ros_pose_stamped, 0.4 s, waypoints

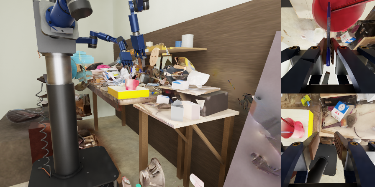R 414 -199 249, 30 20 -93, 7 -98 -19, 29. L 420 2 192, -1 -64 -76, 100 -1 -1, 6. Camera -75 -1147 261, 44 88 -18, 89 -45 0
right_pose: {position: {x: 0.4136, y: -0.1988, z: 0.2495}, orientation: {x: -0.983, y: -0.021, z: -0.156, w: 0.098}}
right_gripper: {position: 0.0292}
left_pose: {position: {x: 0.4203, y: 0.0023, z: 0.1918}, orientation: {x: 0.665, y: 0.663, z: -0.245, w: 0.239}}
left_gripper: {position: 0.0058}

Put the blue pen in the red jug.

right_pose: {position: {x: 0.4136, y: -0.1987, z: 0.2494}, orientation: {x: -0.983, y: -0.021, z: -0.156, w: 0.098}}
right_gripper: {position: 0.0302}
left_pose: {position: {x: 0.4199, y: 0.0066, z: 0.1730}, orientation: {x: 0.665, y: 0.664, z: -0.244, w: 0.239}}
left_gripper: {position: 0.0000}
